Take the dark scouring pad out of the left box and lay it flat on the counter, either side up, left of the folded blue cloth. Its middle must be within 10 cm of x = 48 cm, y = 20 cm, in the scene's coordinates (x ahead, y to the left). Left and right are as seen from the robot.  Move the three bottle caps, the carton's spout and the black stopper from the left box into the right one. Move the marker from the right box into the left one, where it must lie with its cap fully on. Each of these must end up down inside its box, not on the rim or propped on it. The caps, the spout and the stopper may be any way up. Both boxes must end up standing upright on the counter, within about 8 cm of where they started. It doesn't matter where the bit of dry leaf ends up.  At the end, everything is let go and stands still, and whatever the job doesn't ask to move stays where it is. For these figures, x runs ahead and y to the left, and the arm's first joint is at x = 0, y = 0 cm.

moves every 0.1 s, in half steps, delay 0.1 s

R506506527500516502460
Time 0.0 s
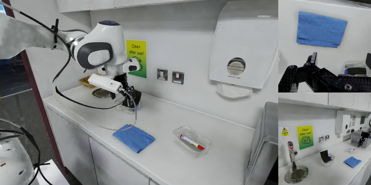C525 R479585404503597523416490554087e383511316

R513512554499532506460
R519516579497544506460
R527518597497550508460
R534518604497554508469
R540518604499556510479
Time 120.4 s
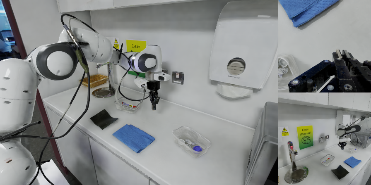C525 R521616438501599484475516596008e429527373

R571494427497460494492
R573494427497460494492
R573494427497460494492
R573494427497460494492
R573494427497460494492
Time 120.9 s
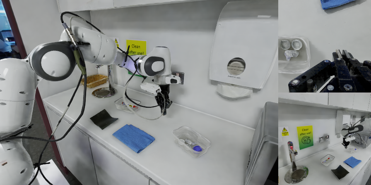C525 R533616425505599485452516587008e432526369

R573494427497460494492
R573494427497460494492
R573494427497460495492
R573494427497460495492
R574496430499460496492
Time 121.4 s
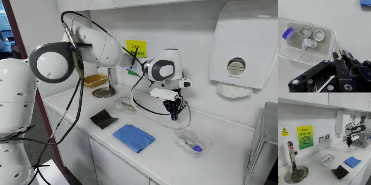C525 R545615411509599487432516572008e435525364

R576498432499460494492
R577502436499458496492
R577506440501458496492
R576518446501454496492
R578528450503452496492
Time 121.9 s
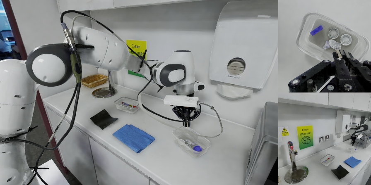C525 R556614396513599489416517552008e438525360

R570550461502452498492
R560570472502452498492
R546582488502464498492
R534582503501478496492
R525572510501488496492
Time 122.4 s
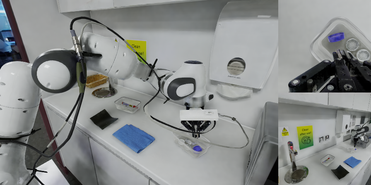C525 R564622387515599494405516528008e443528357

R520548513503494496492
R519536511
R519530507
R520530505
R520530505
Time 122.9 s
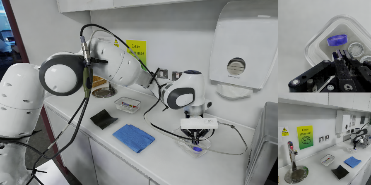C525 R564632388515599494404516523008e446531358

R519530507
R519528507
R519528507
R519526507
R520520505
